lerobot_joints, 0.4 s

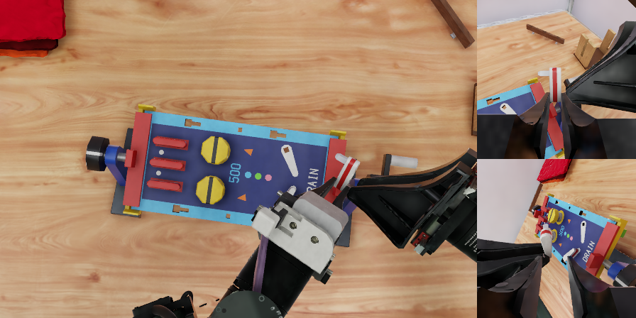R joints 10 51 22 18 -39 41, 253 -137 208, 65 75 -14, 44 -51 -74, 29. L joints -70 94 49 43 -35 -8, 248 -101 214, 81 -58 -5, -57 -81 12, 12. Camera 148 -1 755, 24 0 -97, 0 -100 0
{"right_j1.pos": 9.9, "right_j2.pos": 50.5, "right_j3.pos": 22.1, "right_j4.pos": 18.1, "right_j5.pos": -39.0, "right_j6.pos": 41.3, "right_grip.pos": 32, "left_j1.pos": -70.1, "left_j2.pos": 93.6, "left_j3.pos": 48.5, "left_j4.pos": 42.6, "left_j5.pos": -34.5, "left_j6.pos": -8.0, "left_grip.pos": 13}

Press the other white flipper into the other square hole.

{"right_j1.pos": 10.3, "right_j2.pos": 50.7, "right_j3.pos": 23.6, "right_j4.pos": 19.8, "right_j5.pos": -37.3, "right_j6.pos": 41.7, "right_grip.pos": 32, "left_j1.pos": -70.4, "left_j2.pos": 93.6, "left_j3.pos": 48.6, "left_j4.pos": 42.9, "left_j5.pos": -33.5, "left_j6.pos": -8.2, "left_grip.pos": 0}
